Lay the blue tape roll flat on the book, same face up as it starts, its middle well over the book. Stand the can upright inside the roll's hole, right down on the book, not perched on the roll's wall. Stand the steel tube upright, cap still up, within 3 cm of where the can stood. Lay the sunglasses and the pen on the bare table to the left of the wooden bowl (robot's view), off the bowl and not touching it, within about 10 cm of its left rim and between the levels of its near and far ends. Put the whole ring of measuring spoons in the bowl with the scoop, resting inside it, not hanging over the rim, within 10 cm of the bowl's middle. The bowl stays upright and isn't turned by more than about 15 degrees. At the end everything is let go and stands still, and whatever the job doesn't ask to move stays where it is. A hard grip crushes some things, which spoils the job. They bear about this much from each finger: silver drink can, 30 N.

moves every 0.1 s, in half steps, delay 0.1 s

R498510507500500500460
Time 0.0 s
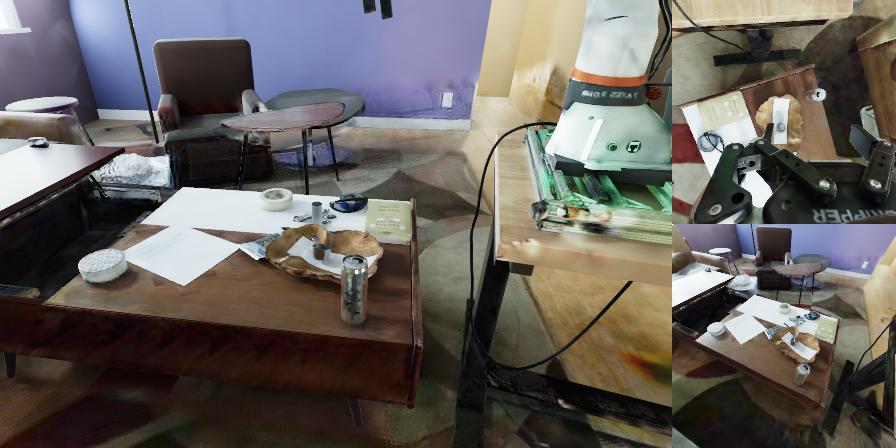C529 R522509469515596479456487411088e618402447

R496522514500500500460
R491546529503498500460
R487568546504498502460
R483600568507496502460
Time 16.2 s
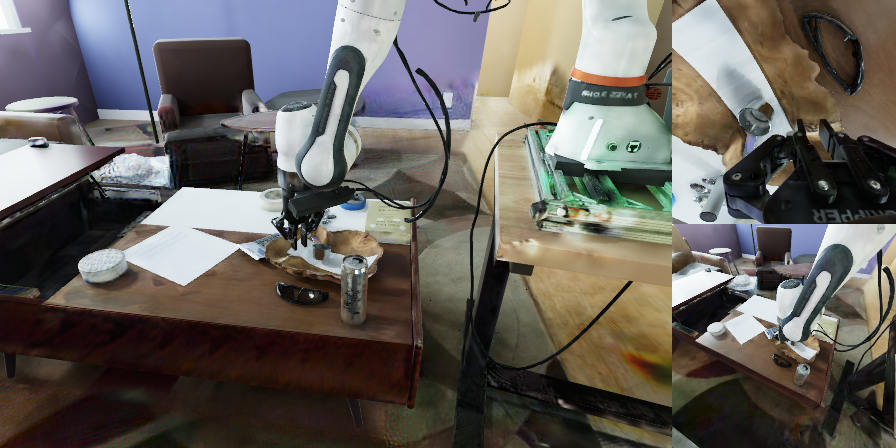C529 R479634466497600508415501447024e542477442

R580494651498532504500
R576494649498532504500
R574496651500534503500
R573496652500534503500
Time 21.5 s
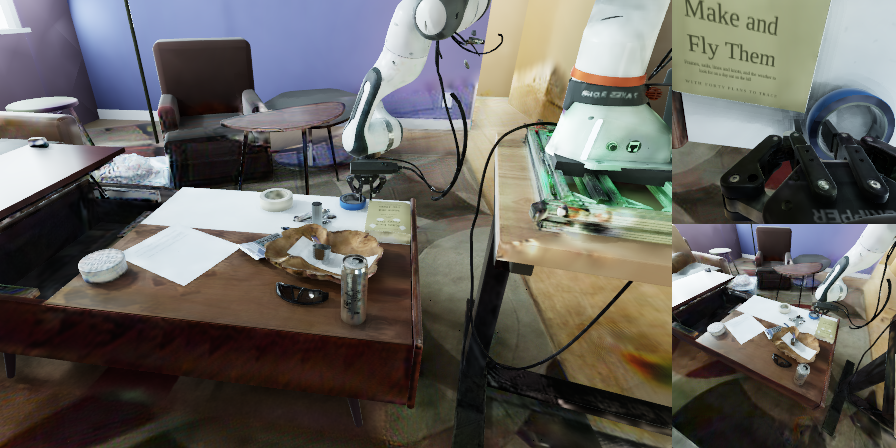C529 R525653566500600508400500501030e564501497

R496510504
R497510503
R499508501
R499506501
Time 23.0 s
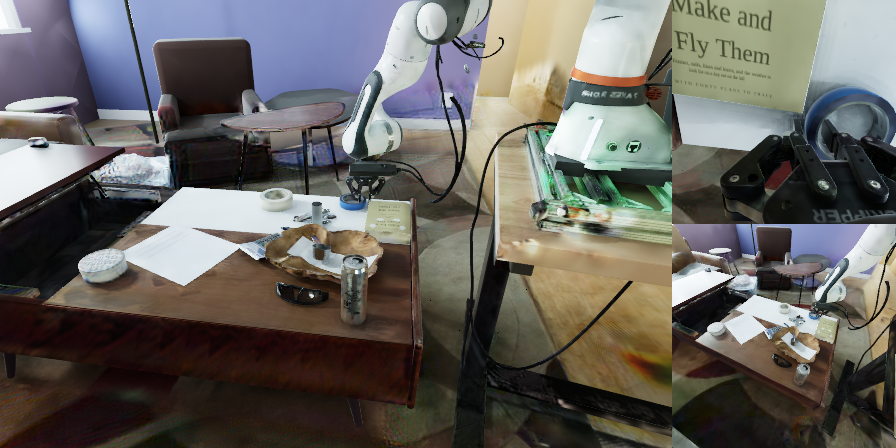C529 R524654567500600509400500502028e565504497

R501496499499500499474
R500496500500500500485
R500496500500500500487
R501496501500500500487
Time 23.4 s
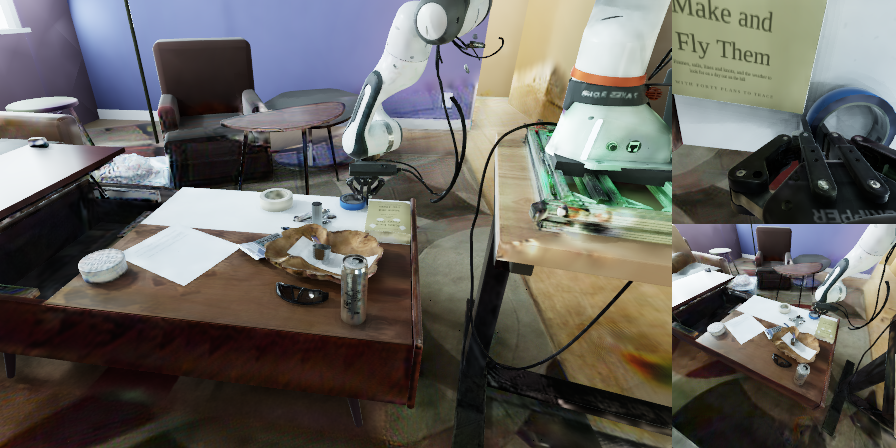C529 R524654567500600509400500502013e565504497

R501496501500500500487
hold
hold
hold
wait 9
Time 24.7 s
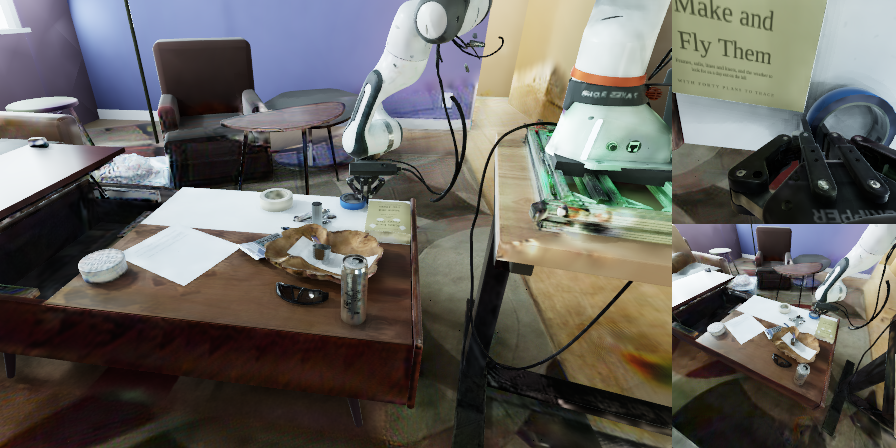C529 R524654567500600509400500502013e564503497

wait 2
R499490499
R499478499
R500450497
R500428494
R508416482
R516414470
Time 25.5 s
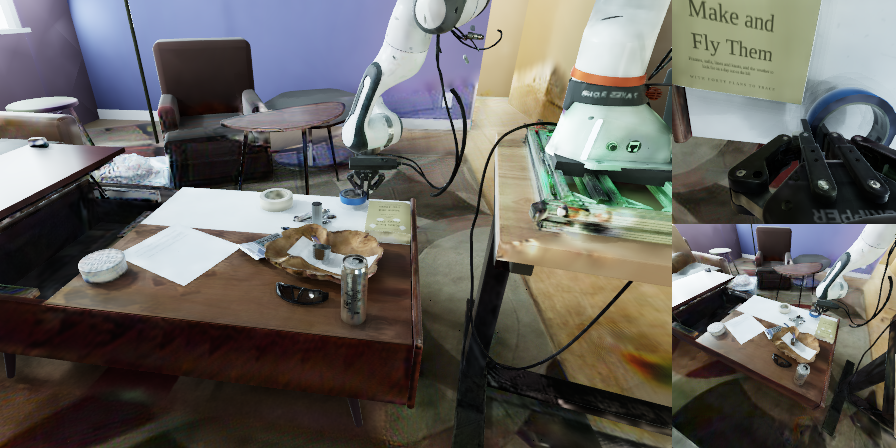C529 R524648567500600508400500503013e564497498

R532422448
R544432432
R565450405
R584460383
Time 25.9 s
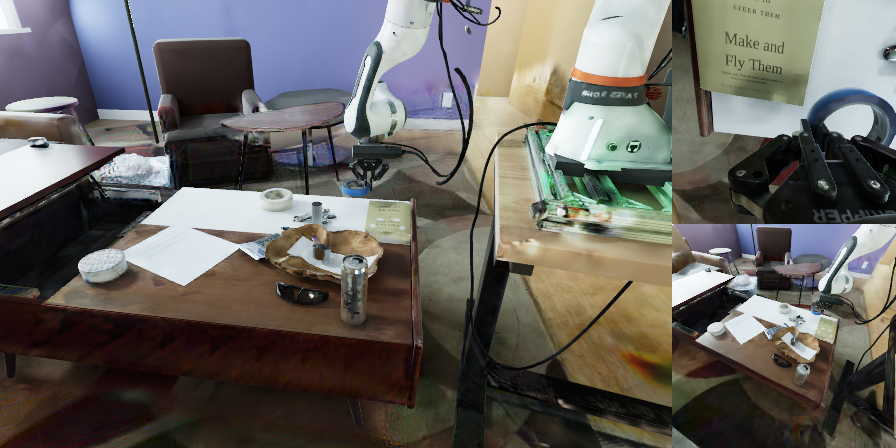C529 R527638561500600507400500502013e562483498

R596474370
R602484367
R590492388
R580496413
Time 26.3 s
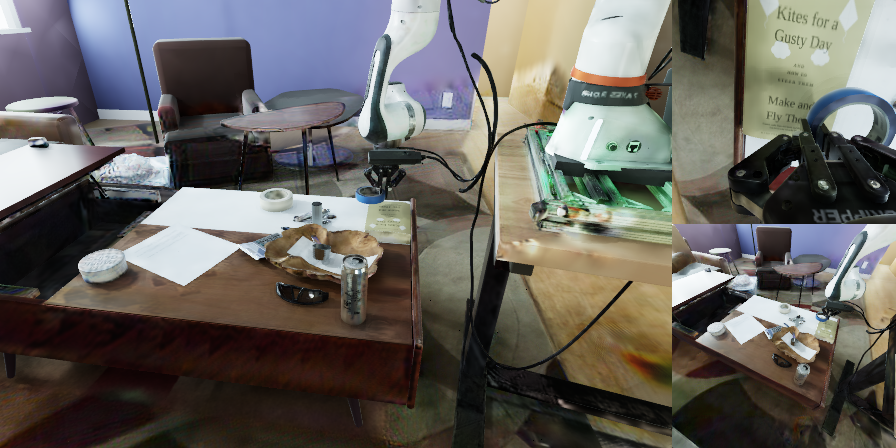C529 R539637540500600507400500501013e562473497

R555510454
R536522484506502500490
R519528510507502502490
R509536522507502502490
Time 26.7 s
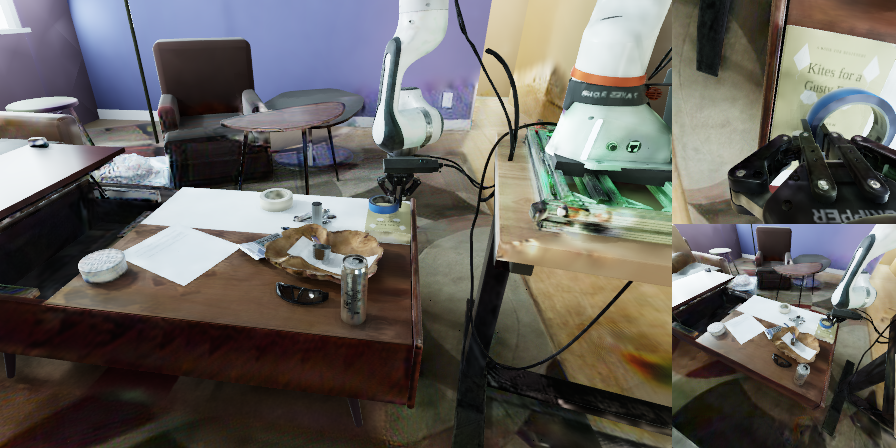C529 R547638528501600505400501501013e563472499

R507538526507504502490
R504542529508504503490
R502540530508502503490
R501538531510502502490
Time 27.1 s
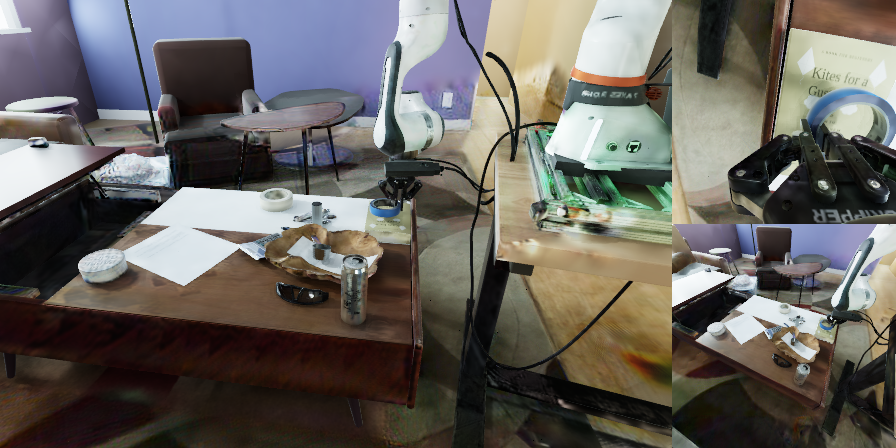C529 R548641527501600505400501501013e563474499

R501532531510502502490
R501526531510502502490
R500522530510502502490
R501518528510502502490
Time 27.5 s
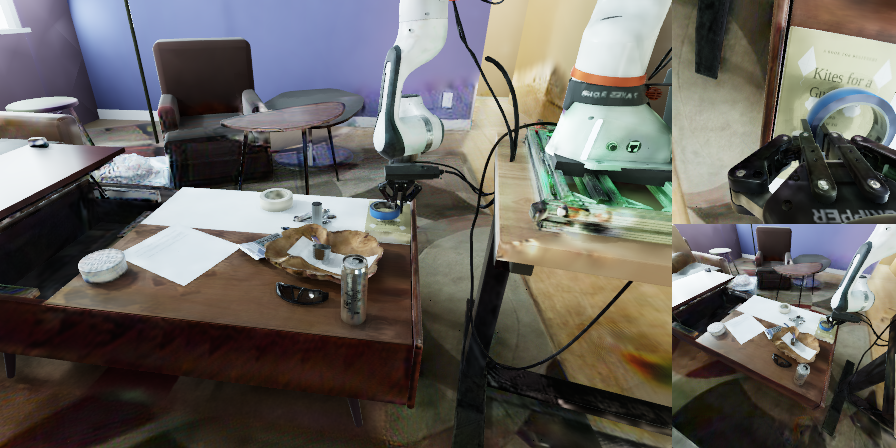C529 R548643528501600505400501501013e563476499

R501518528507502502490
R501518528507502502490
R503518524507502502490
R504514520
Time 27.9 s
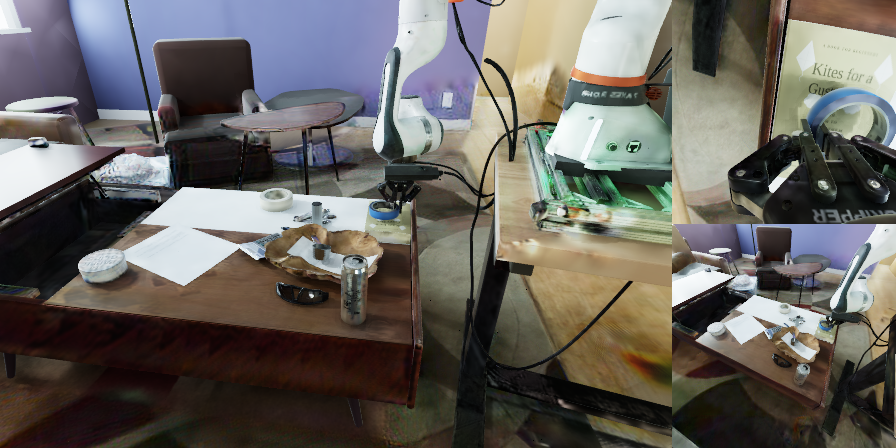C529 R547643529500600507400500501013e563477500

R505510512
R501504504
hold
R497494500
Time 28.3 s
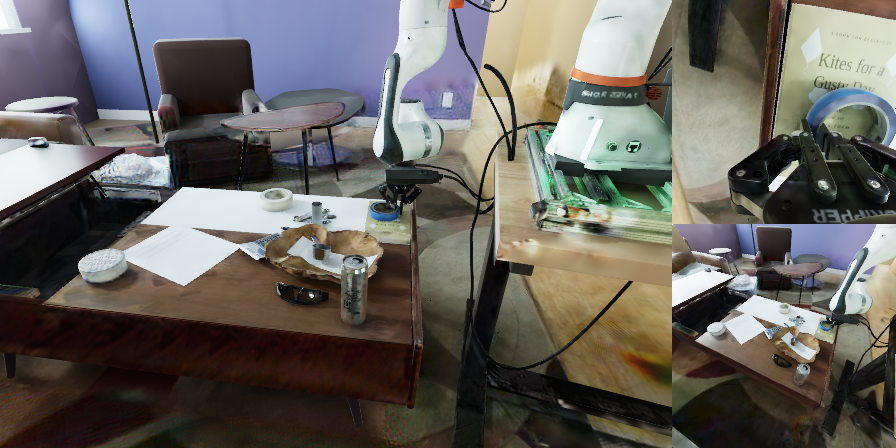C529 R548646531500600509400500502013e564480500

R497494500
R499494499
R500496497
R502496496
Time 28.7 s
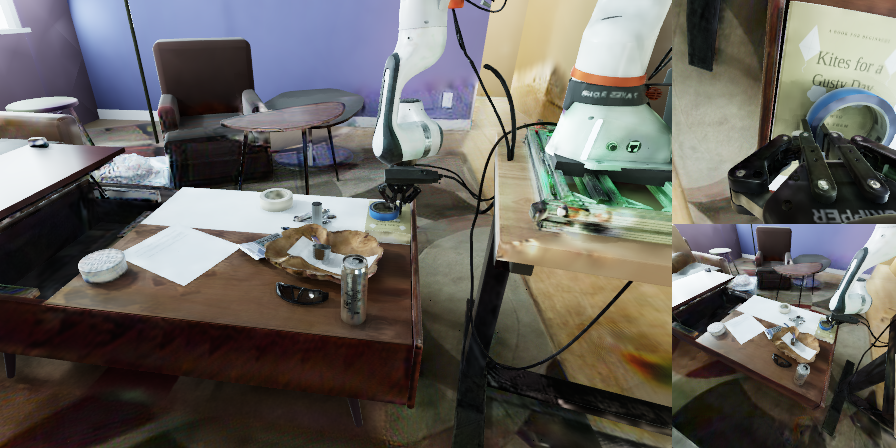C529 R548645532500600509400500502013e564480500

R502496496
R502496496
R502496496
R502496496499500499540
R502496496499500499540
R502496496499500499540
R502496496499500499540
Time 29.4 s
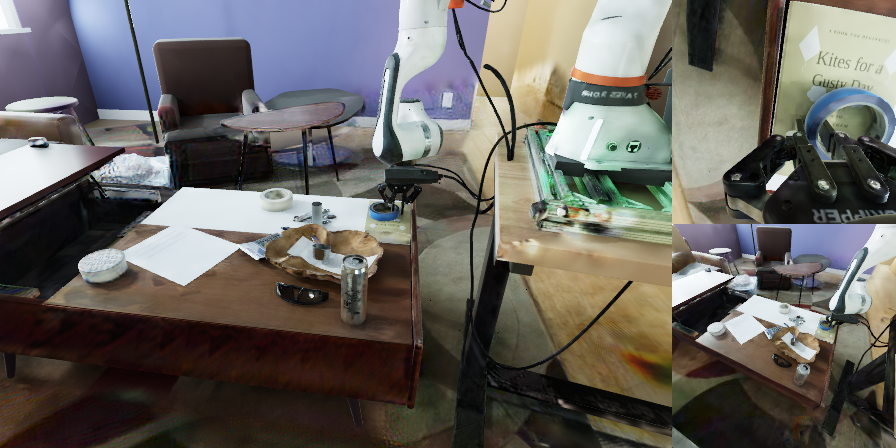C529 R548645532500600509400500502029e564480500

R502496496499500499540
R500496497499500499534
R500498497499500499524
R500500497499500499514
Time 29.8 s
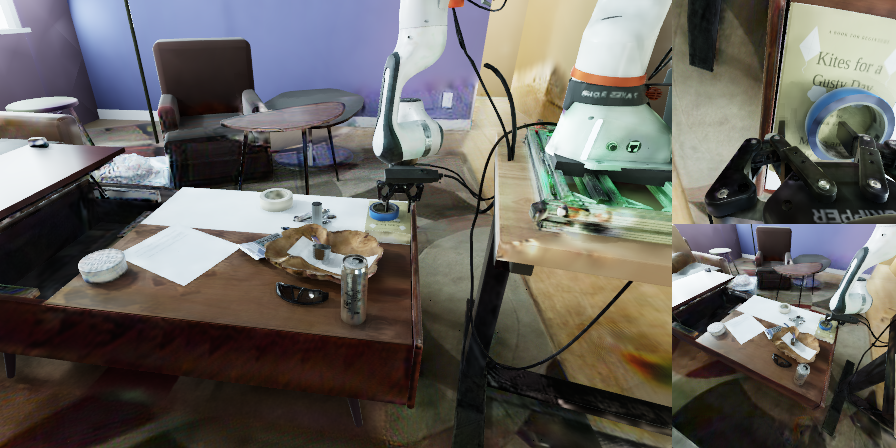C529 R548645532500600509400500502068e564479500

R500500497499500499505
hold
hold
hold
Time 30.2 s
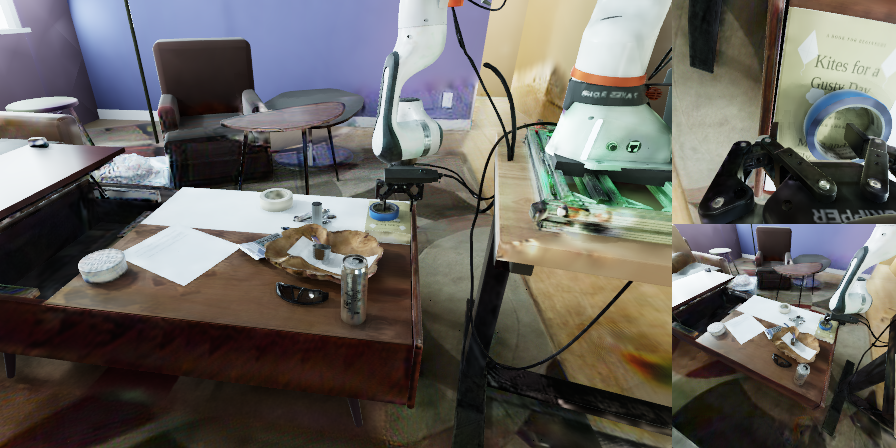C529 R548645531500600509400500502078e563479500

R503502503
R503502503
hold
hold
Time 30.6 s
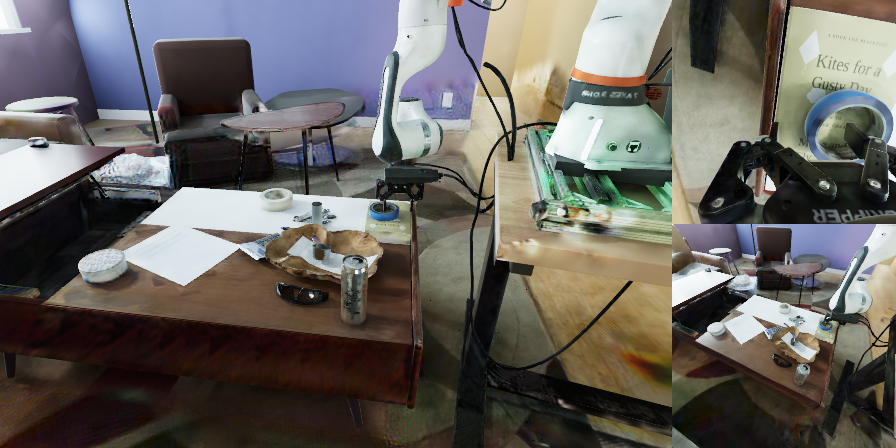C529 R548645531501600508400500502078e563479500

R500488500
R499474499
R497452487
R493436474
R481430439
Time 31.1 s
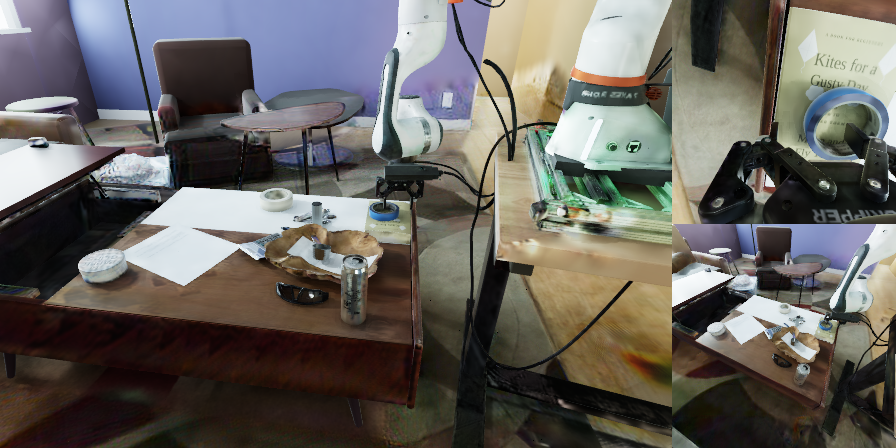C529 R548642531501600509400500502078e563476499

R472432408
R459436369499502501500
R449438345497502503500
R445440335
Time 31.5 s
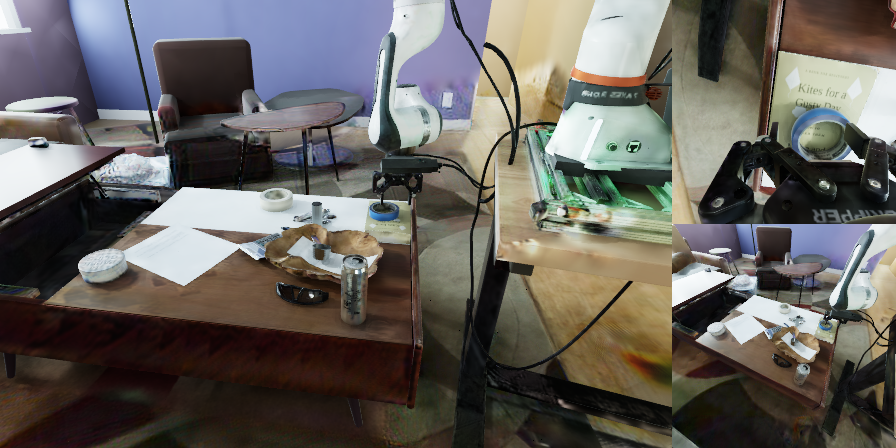C529 R543634518501600507400501501078e559467492

R443440336500502503500
R445442341
R444442344500504503500
R443444345
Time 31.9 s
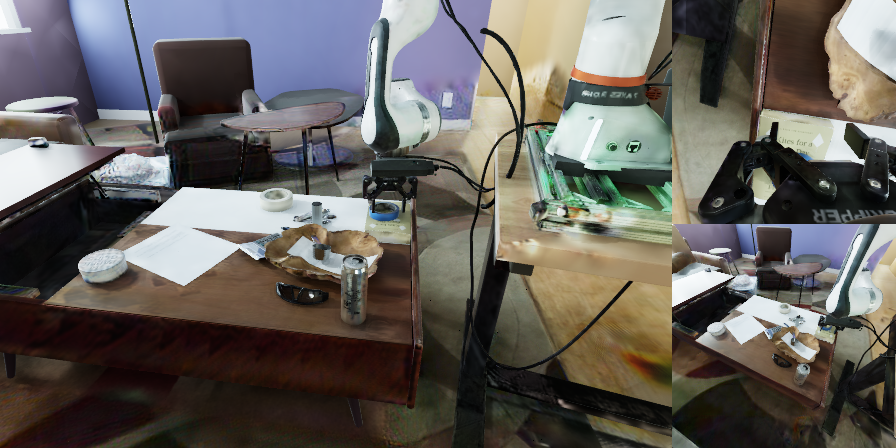C529 R535627492502600504400502500078e552460476

R443444345
R443446342497504503500
R442446341496504501500
R442446343496504501500
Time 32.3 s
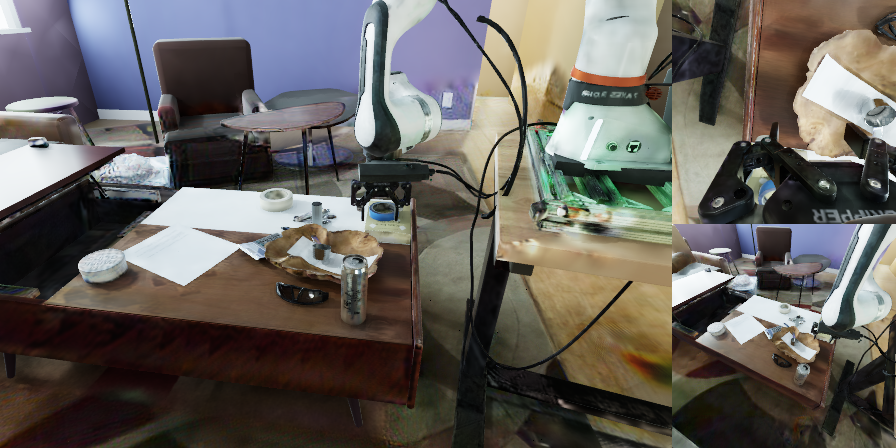C529 R527621471501600504400501500078e549454458

R441446349
R440450350499506501500
R438456352
R443466369499506501500
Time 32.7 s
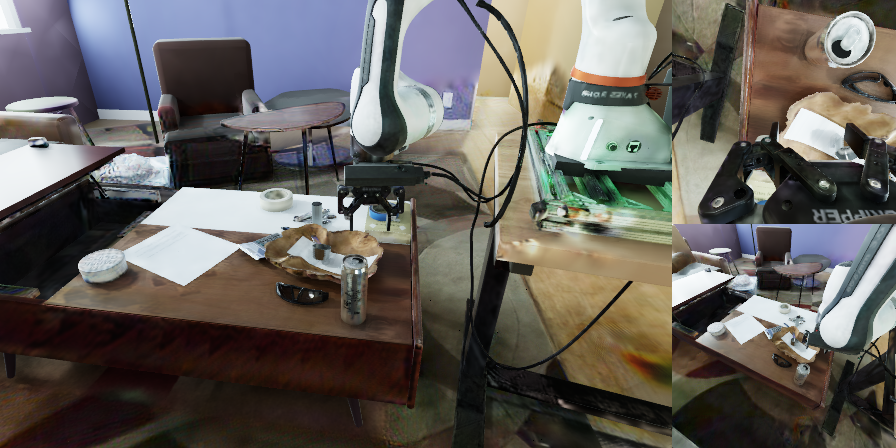C529 R518612442501600501400501500078e552446432

R446476388
R458496425
R464510457
R474516486
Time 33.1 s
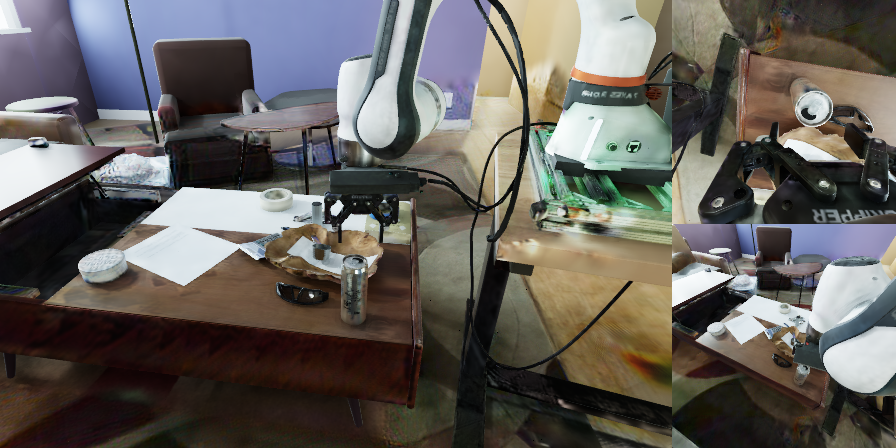C529 R513608423501600500400501501078e558444415

R480520504
R484520512
R485520510
R485518508
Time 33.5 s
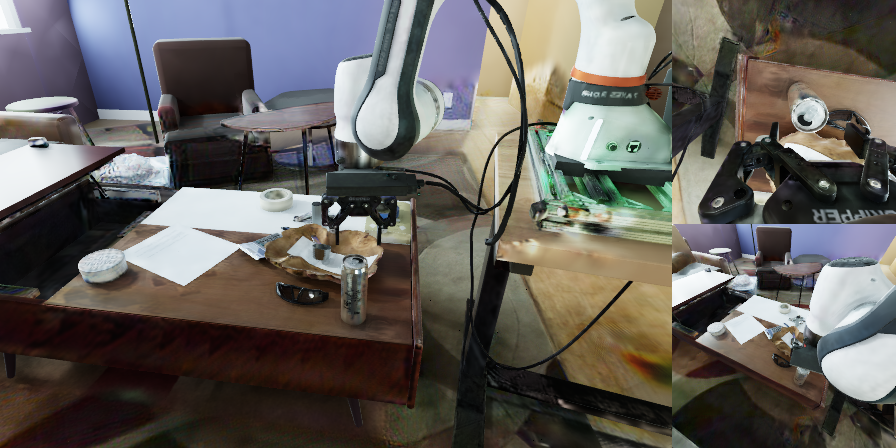C529 R512608422501600500400501502078e559444414

R484516506
R486516505
R488512505
R493508504
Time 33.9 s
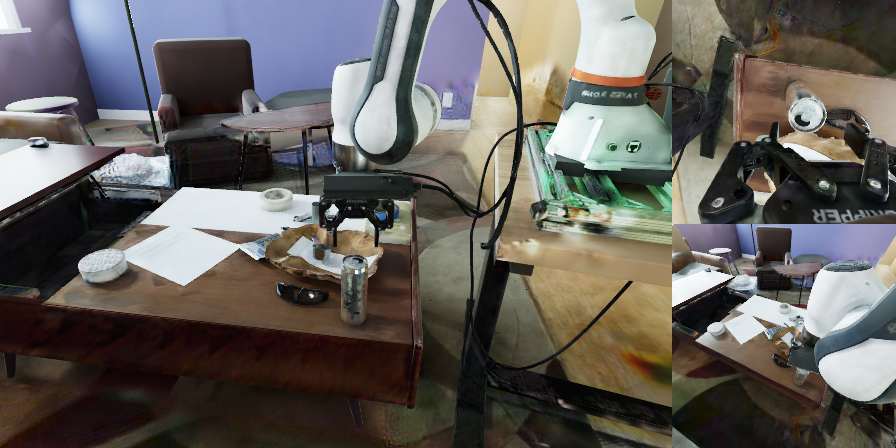C529 R511610422501600500400501502078e558446413

R497502503
hold
R501496499
R502496496
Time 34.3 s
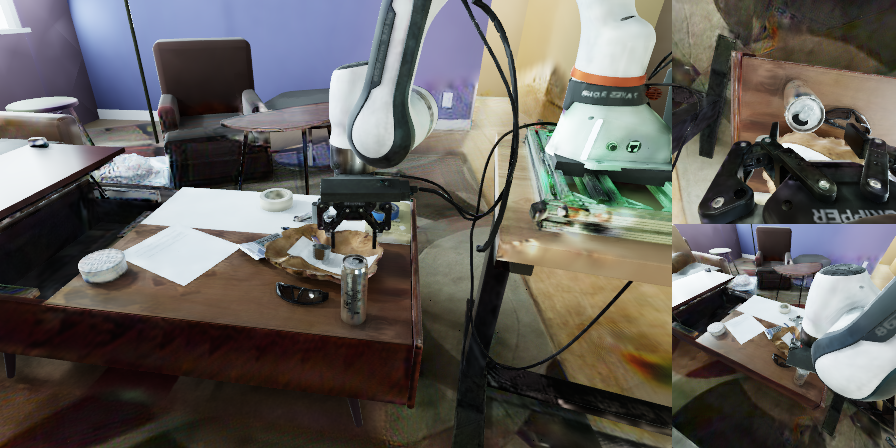C529 R510611423501600501400501502078e557447414

R502496496
R502496496
R502496496
R502496496
R501496499
R501496499
R500494500
R500494500
R501510499
R506526498
R506542498
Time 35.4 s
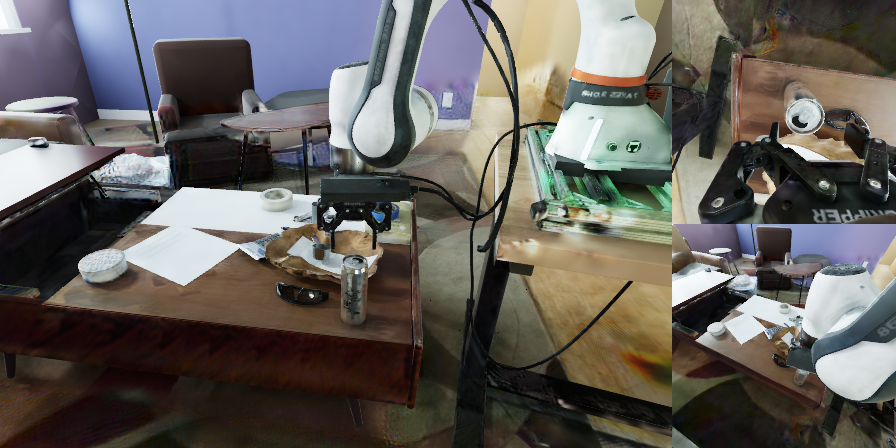C529 R510611422501600500400501502078e557447414

R504554502
R501550504
R497554505
R493552507
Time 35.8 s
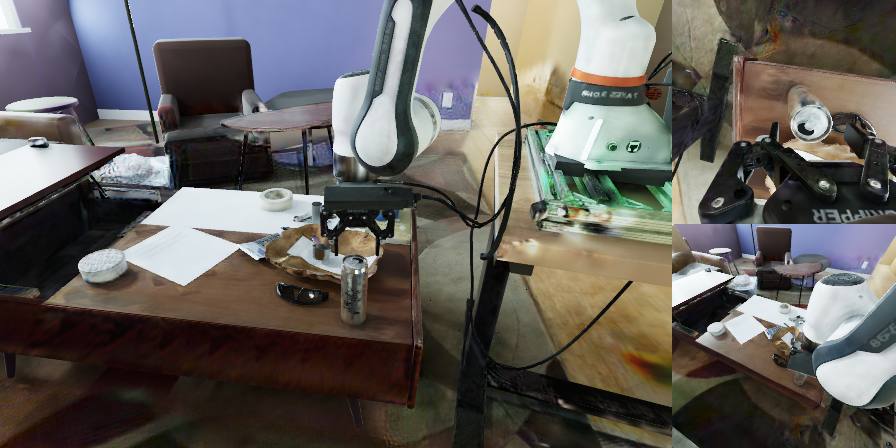C529 R511615421501600500400501503078e556449415

R491550505
R493542507
R493540507
R494538505
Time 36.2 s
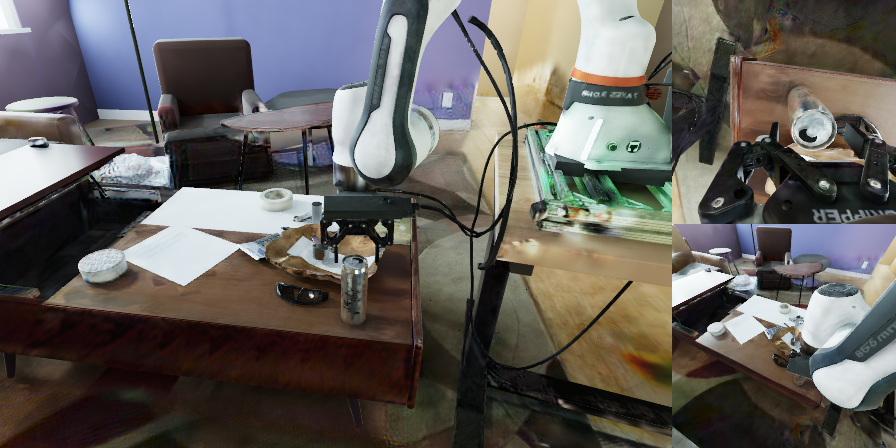C529 R511619421501600500400501503078e554453415

R494538505
R494540505
R495540507
R495536507
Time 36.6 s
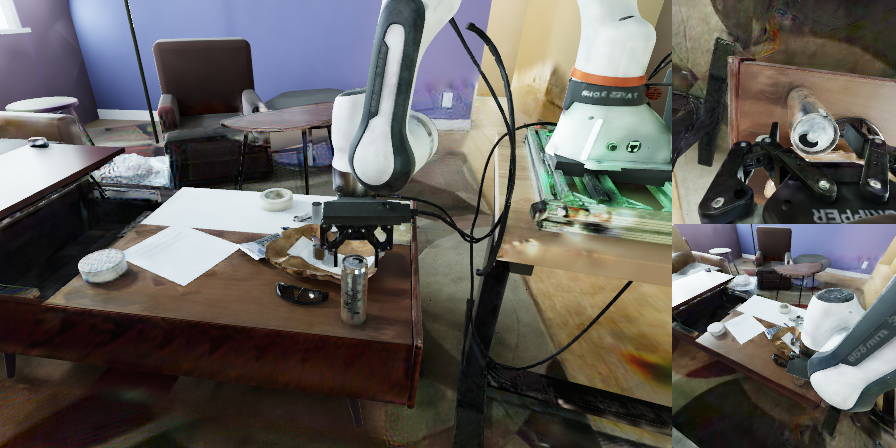C529 R511621421501600500400501504078e553455415

R497530508
R495524507
R495520507
R495518507
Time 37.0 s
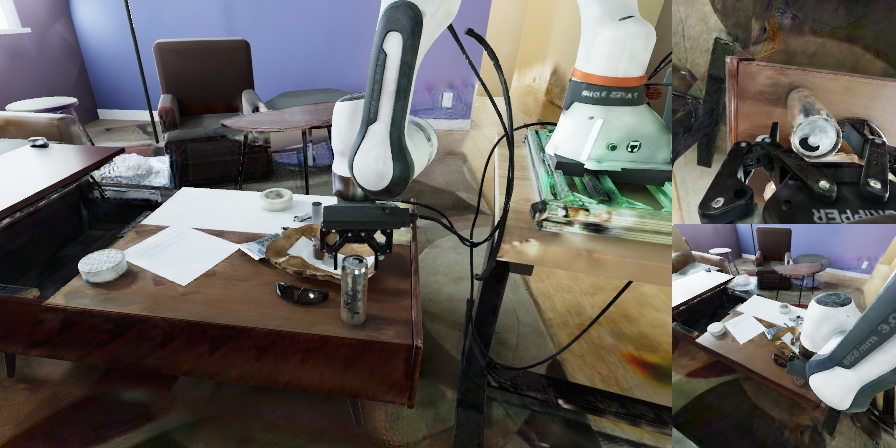C529 R511623421501600500400501504078e552457416

R498518507
R498518507
R500514506
R499508501
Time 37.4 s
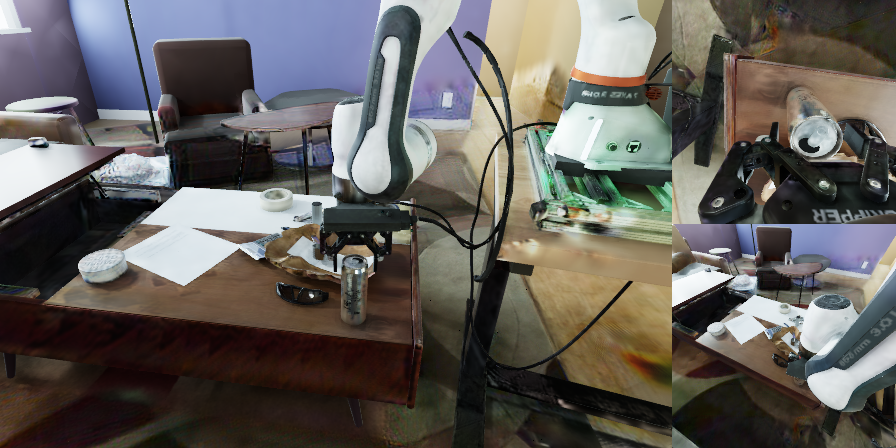C529 R511625422501600500400501503078e551459415

hold
hold
R499496499
R500496500
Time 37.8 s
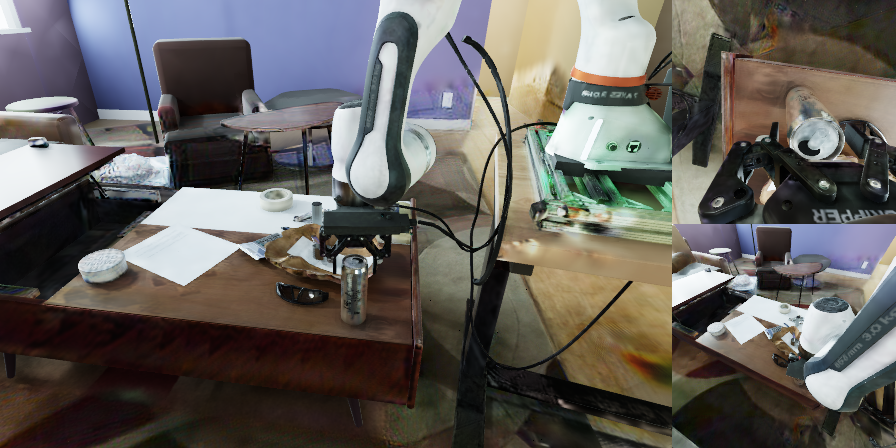C529 R510626422501600501400501502078e551460415

R503496500
R503496500
R503496500
R503496500
R503496500
R503496500
R503496500500500500476
R503496500500500500476
R503496500500500500480
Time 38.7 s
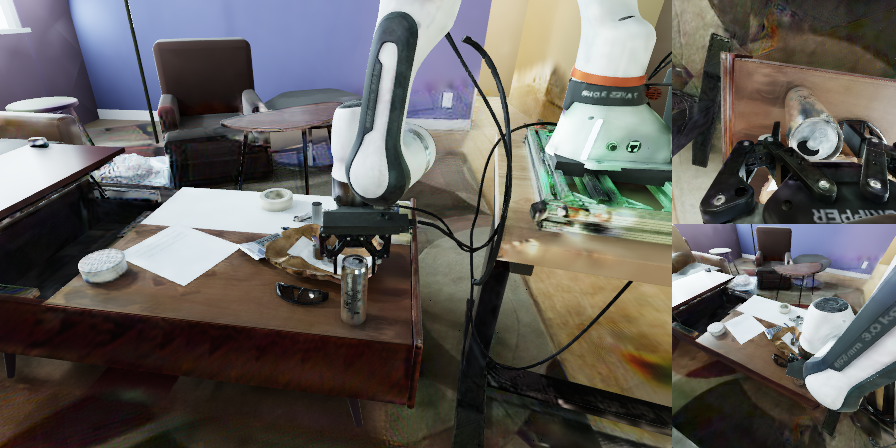C529 R510626422500600501400500502069e551460415

R503496500500500500490
R503496500
hold
hold
